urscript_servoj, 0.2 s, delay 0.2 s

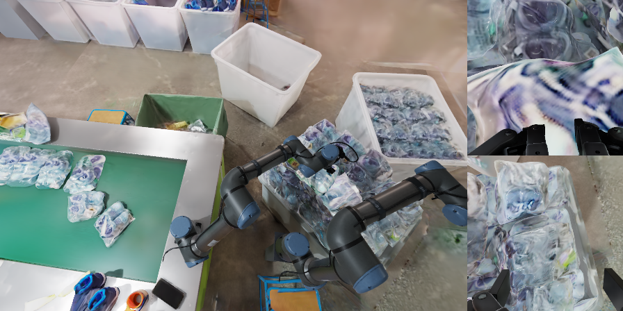R joints -148 -96 -69 -90 91 -4, 202 -873 490, 15 -21 -97, -82 -58 0, 88. L joints -141 -133 -49 -67 92 -5, 443 -450 277, 23 -25 -94, -73 -69 0, 25. Camera -172 -1 1428, 47 7 -88, 14 -99 0
servoj([-2.5864, -1.6766, -1.2108, -1.5654, 1.5874, -0.0668]) # right
rq_move(0) # right
servoj([-2.4672, -2.3241, -0.8623, -1.1779, 1.6043, -0.0914]) # left
rq_move(182) # left

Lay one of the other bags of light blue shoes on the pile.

servoj([-2.4665, -2.3484, -0.8672, -1.1478, 1.6043, -0.0907]) # left
rq_move(255) # left
